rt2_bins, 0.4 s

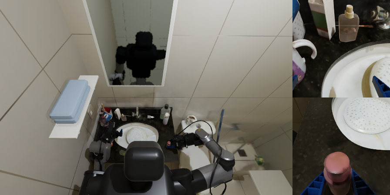R 319 -235 47, -1 82 -57, 100 -1 -4, 32. L 438 215 95, 80 -13 -59, -15 -99 1, 101. Camera -77 -28 1114, 65 -2 -76, -1 -100 1

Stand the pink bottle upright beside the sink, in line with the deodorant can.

0 129 128 121 130 122 131 255 128 128 128 128 128 128 0
